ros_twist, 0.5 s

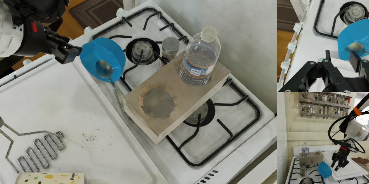R 393 145 100, -2 58 -81, 100 0 -2, 39. Camera 752 -13 548, -31 34 -89, 75 66 -1

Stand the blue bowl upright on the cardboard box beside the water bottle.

twist: {linear: {x: 0.002, y: 0.037, z: -0.050}, angular: {x: 0.01, y: 0.00, z: 0.00}}
gripper: {position: 0.035}
